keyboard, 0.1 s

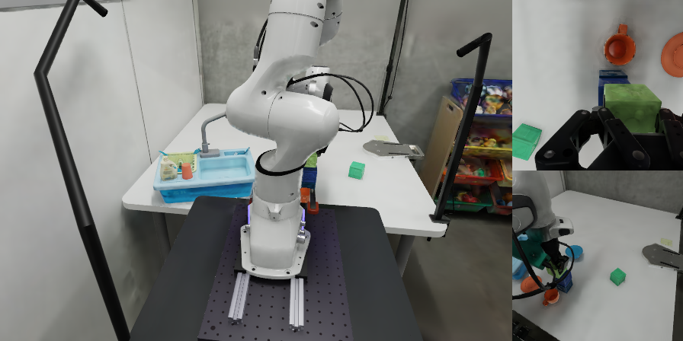R 203 573 1078, -1 100 -2, -99 0 14, 46. Camera 725, 0 50 87, 100 0 0

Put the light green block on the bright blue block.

> x41
